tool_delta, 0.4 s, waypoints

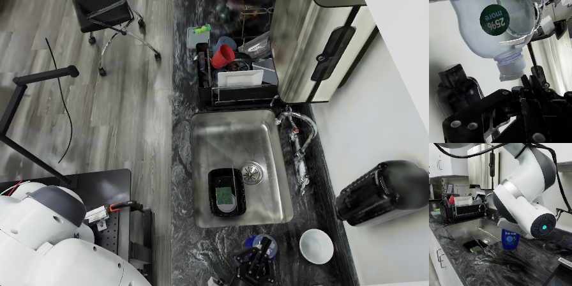R 136 798 96, 50 1 87, -80 -37 47, 6. Camera 1085, -1 89 45, 100 1 0

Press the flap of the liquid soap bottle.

R478509462500499500544
